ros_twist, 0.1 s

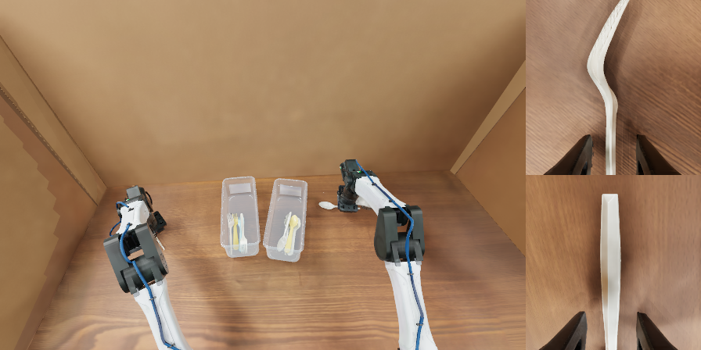R 569 -243 18, 30 -4 -95, -94 14 -31, 31. L 483 497 19, 21 18 -96, 65 -76 0, 27. Camera -53 73 843, 71 0 -71, -3 -100 -4

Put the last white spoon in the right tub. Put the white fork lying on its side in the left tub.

right_twist: {linear: {x: 0.000, y: 0.000, z: 0.000}, angular: {x: 0.00, y: 0.00, z: 0.00}}
right_gripper: {position: 0.031}
left_twist: {linear: {x: 0.006, y: 0.005, z: 0.012}, angular: {x: 0.00, y: -0.03, z: 0.00}}
left_gripper: {position: 0.028}
